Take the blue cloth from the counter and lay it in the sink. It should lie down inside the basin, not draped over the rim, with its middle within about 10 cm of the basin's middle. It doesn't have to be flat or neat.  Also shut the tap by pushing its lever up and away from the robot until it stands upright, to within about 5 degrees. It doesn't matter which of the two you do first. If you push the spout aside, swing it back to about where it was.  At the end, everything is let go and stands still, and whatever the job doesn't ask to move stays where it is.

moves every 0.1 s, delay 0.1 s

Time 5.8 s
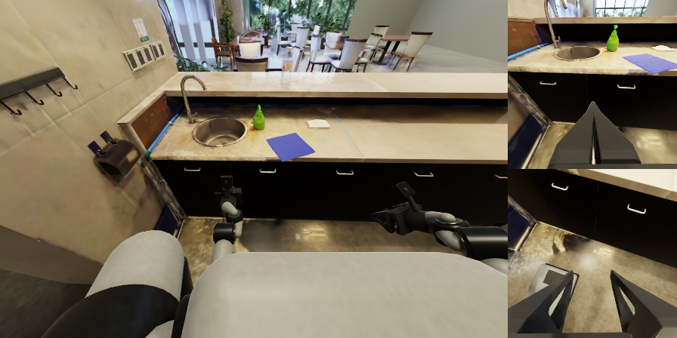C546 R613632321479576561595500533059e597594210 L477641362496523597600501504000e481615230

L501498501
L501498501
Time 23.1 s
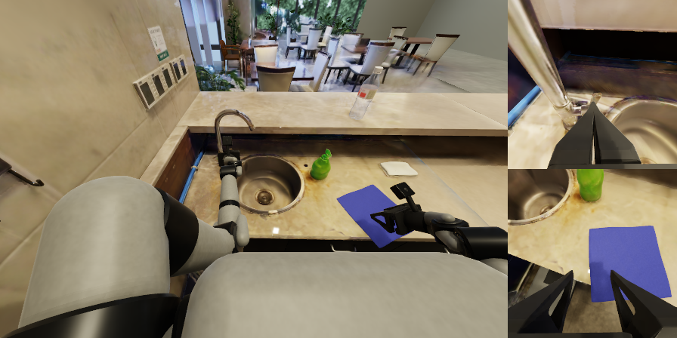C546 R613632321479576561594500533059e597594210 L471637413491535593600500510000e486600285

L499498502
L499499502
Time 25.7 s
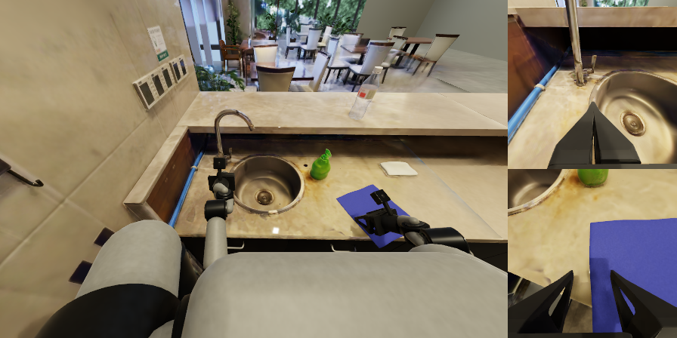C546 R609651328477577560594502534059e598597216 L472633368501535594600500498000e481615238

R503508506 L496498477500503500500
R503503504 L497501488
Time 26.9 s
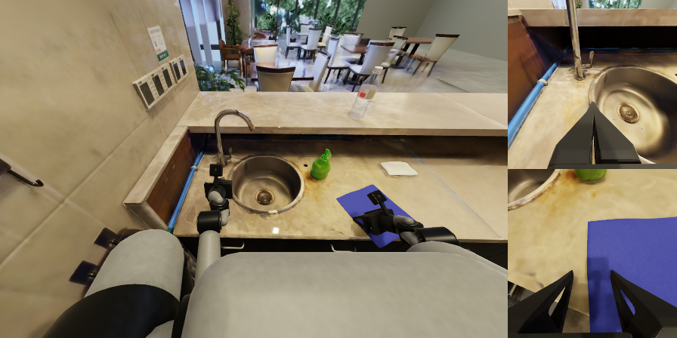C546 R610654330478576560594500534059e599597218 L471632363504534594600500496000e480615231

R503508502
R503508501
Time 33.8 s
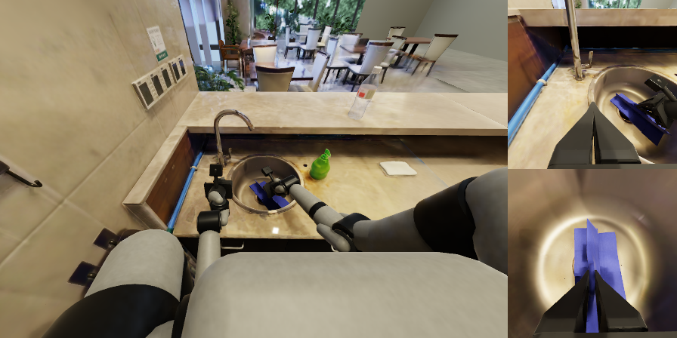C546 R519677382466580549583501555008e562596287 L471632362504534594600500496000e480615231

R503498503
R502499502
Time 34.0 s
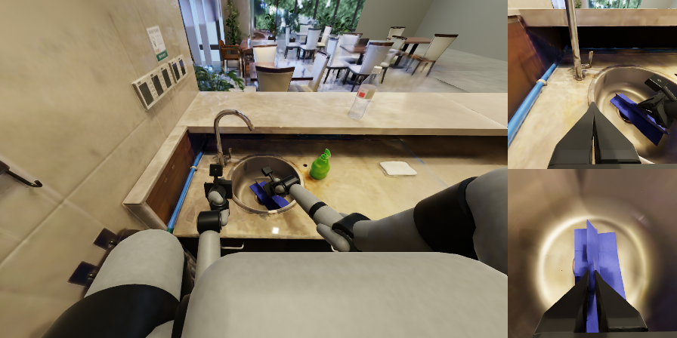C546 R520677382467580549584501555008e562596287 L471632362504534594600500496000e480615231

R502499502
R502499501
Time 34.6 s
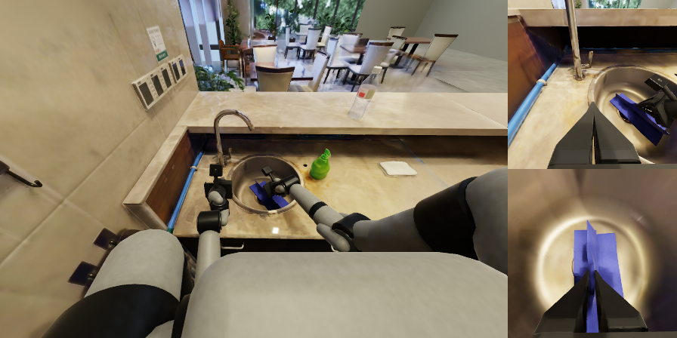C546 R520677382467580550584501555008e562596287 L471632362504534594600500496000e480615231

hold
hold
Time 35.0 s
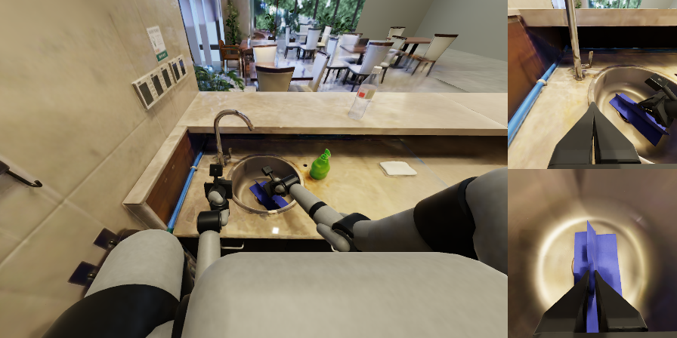C546 R520676382467580550584501555008e562596287 L471632362504534594600500496000e480615231

hold
hold
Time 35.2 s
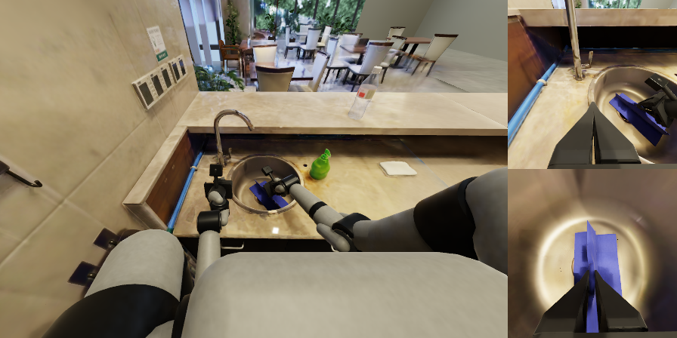C546 R520676382467580550584501555008e562596287 L471632362504534594600500496000e480615231

hold
hold
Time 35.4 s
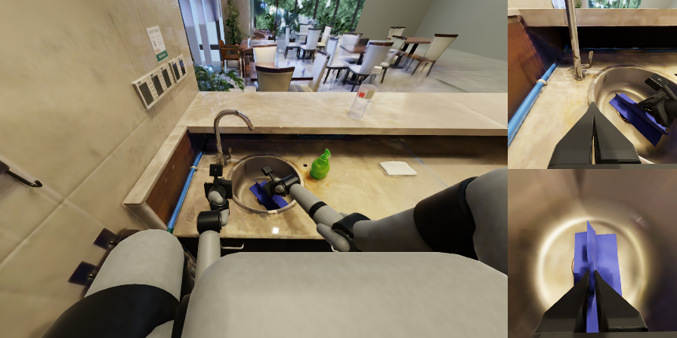C546 R520676382467580550584501555008e562596287 L471632362504534594600500496000e480615231

hold
R499500500500500500533
R499500500500500500533
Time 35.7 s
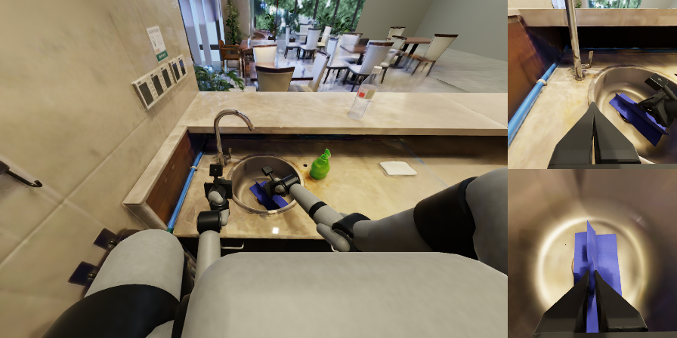C546 R520676382467580550584500555024e562596287 L471632362504534594600500496000e480615231

R500501500500500500526
R501501500500500500506
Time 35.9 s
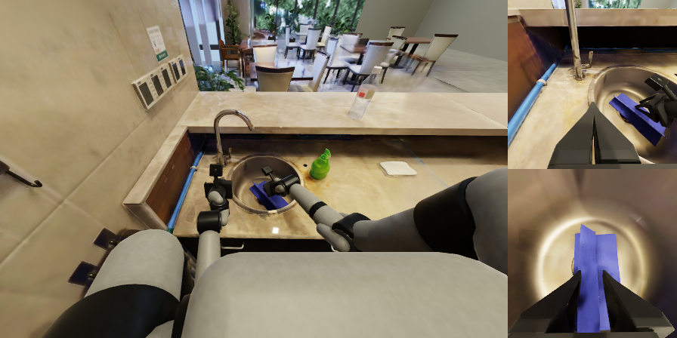C546 R520676382467580550584500555039e562596287 L471632362504534594600500496000e480615231

hold
hold
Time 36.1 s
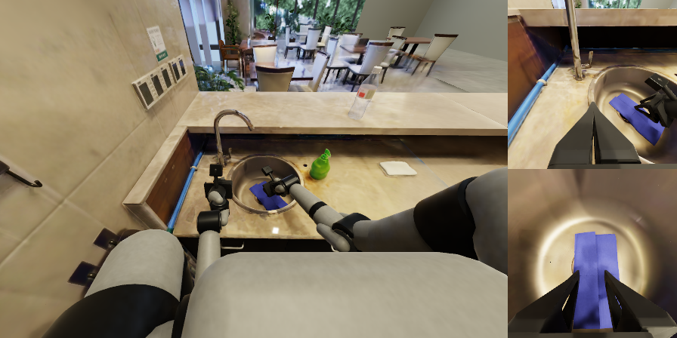C546 R520676382467580550584500555039e562596287 L471632362504534594600500496000e480615231

hold
R503492496
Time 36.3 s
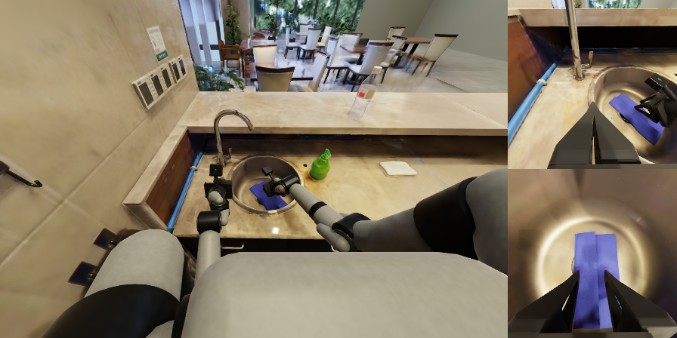C546 R520676382466580550584501555039e562597287 L471632362504534594600500496000e480615231

R505484491
R511475485
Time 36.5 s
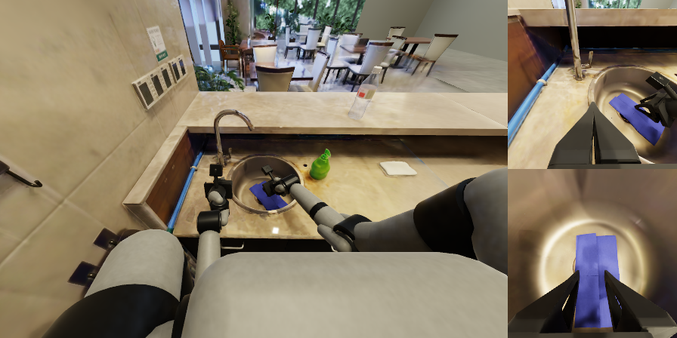C546 R519672382466579551583501555039e565598285 L471632362504534594600500496000e480615231

R518472479
R521466472
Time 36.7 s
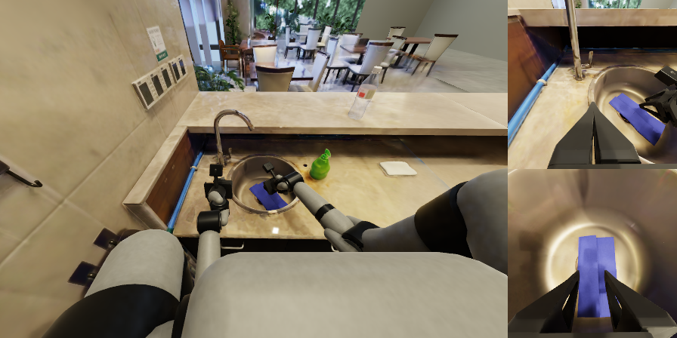C546 R523663377466579551584501555039e573600279 L471632362504534594600500496000e480615231

R522461469500500500500
R520462466502500501500
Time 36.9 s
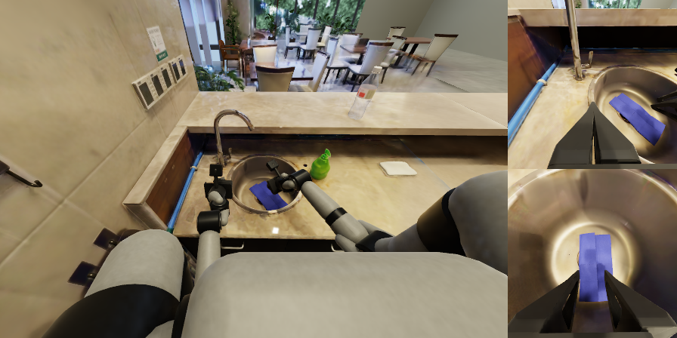C546 R526654371465578552583501555039e579601273 L471632362504534594600500496000e480615231

R521465464503500502500
R521473468502500501500
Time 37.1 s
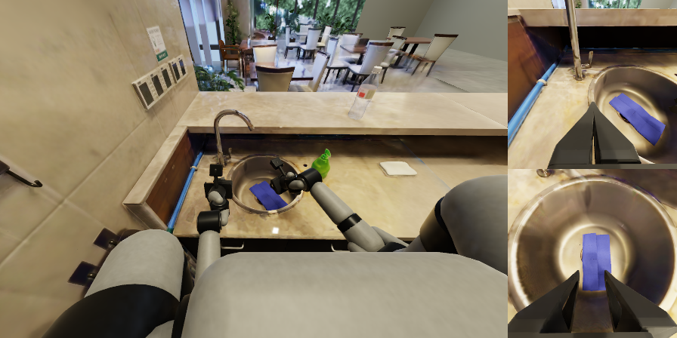C546 R528647366463576554583501555039e584602269 L471632362504534594600500496000e480615231

R517478472502500501500
R512485480
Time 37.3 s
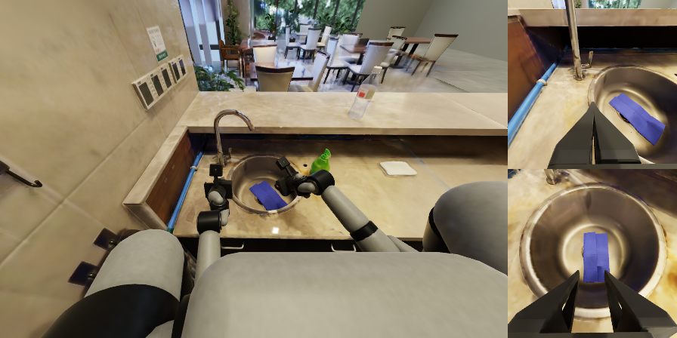C546 R532642361463574556583501555039e588602263 L471632362504534594600500496000e480615231

R508489484501500501500
R506496492
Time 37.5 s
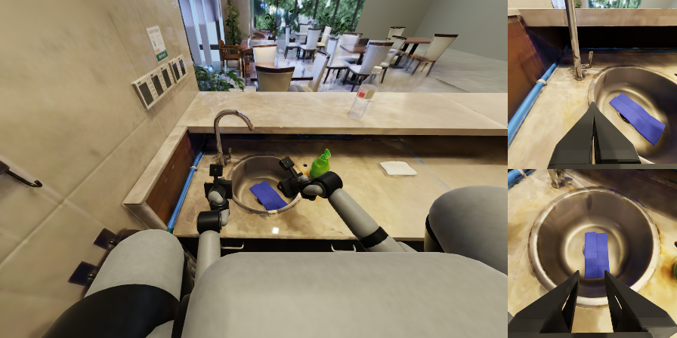C546 R533640358462573556583501555039e590602260 L471632362504534594600500496000e480615231

R503500496
hold
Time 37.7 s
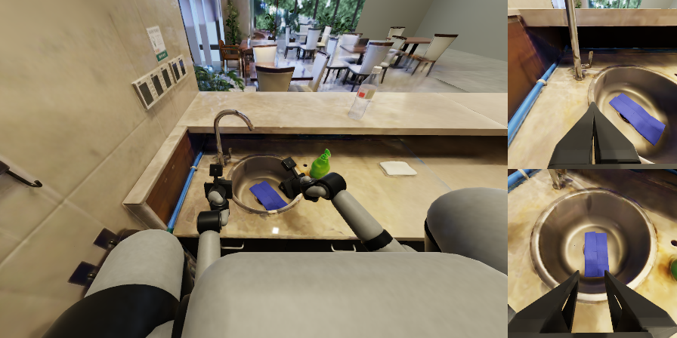C546 R534639358462573557583501555039e591602259 L471632362504534594600500496000e480615231

hold
hold
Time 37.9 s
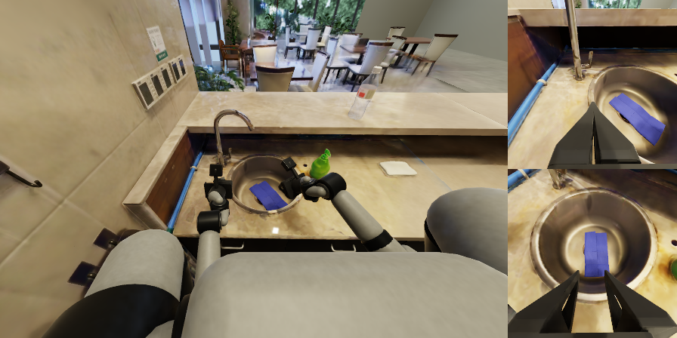C546 R534639358462573556583501555039e591602259 L471632362504534594600500496000e480615231

hold
hold
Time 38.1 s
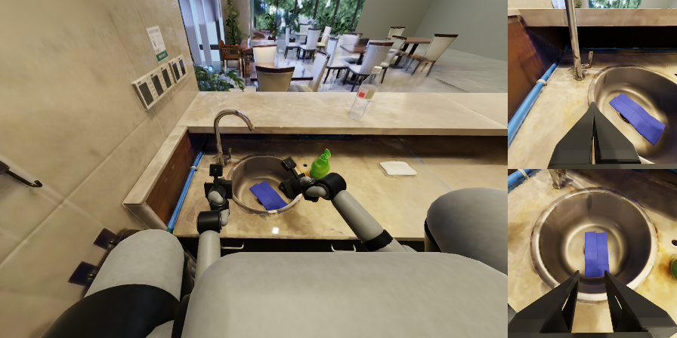C546 R534639357462573556583501555039e591602259 L471632362504534594600500496000e480615231

hold
hold
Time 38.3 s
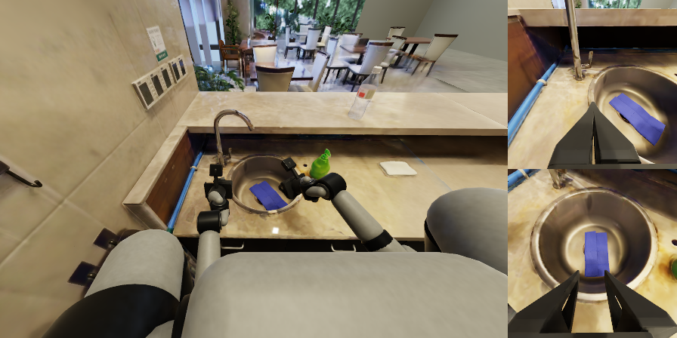C546 R534639357462573556583501555039e591602259 L471632362504534594600500496000e480615231

hold
hold
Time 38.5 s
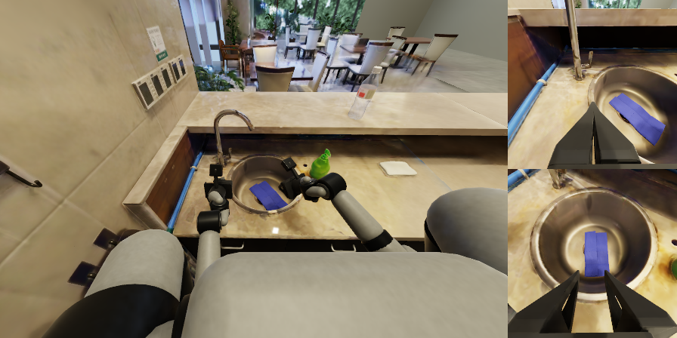C546 R534639357462573556583501555039e591602259 L471632362504534594600500496000e480615231

hold
hold
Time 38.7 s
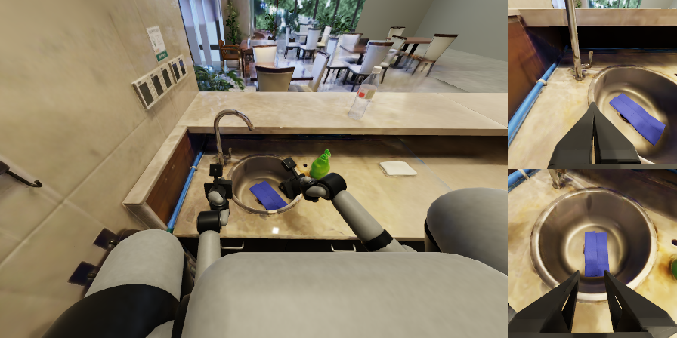C546 R534639357462573556583501555039e591602259 L471632362504534594600500496000e480615231

hold
hold
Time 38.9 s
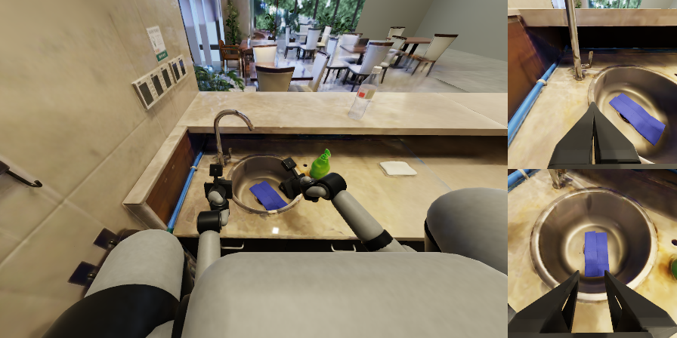C546 R534639357462573556583501555039e591602259 L471632362504534594600500496000e480615231

done
